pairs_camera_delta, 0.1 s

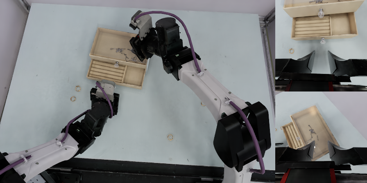R -1 -178 707, -66 -40 63, 63 -75 18, 50. L -112 17 736, 18 -68 71, 97 23 -2, 49. Camera 753, 0 -28 -96

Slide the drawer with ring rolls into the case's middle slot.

R: position x=+6 y=+18 z=+23 rotation rx=-4.5 ry=+2.2 rz=-0.6 grip=-1 | L: position x=+7 y=-15 z=-10 rotation rx=+3.4 ry=+2.3 rz=-2.1 grip=+1
